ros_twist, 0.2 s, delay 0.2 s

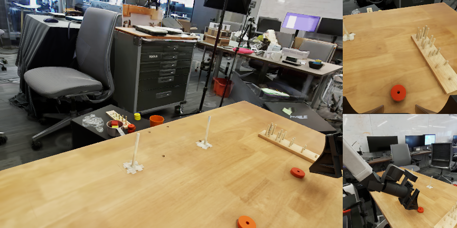R 376 -81 58, 81 -18 -56, -21 -98 0, 53. Camera 292 550 385, 67 -60 -43, -61 -78 13

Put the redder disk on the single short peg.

twist: {linear: {x: 0.034, y: -0.005, z: -0.045}, angular: {x: 0.00, y: 0.01, z: 0.01}}
gripper: {position: 0.053}
